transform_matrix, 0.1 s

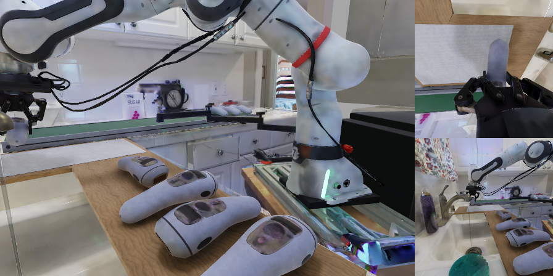R 811 -153 104, 20 -20 -96, 89 46 9, 57. Camera 400 591 237, -16 -96 -22, -99 17 0
matrix: -0.419 0.886 0.198 0.811 0.866 0.456 -0.205 -0.153 -0.272 0.086 -0.959 0.104; gripper: 0.057

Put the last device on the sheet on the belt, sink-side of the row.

matrix: -0.426 0.884 0.190 0.801 0.867 0.459 -0.192 -0.149 -0.257 0.083 -0.963 0.120; gripper: 0.017
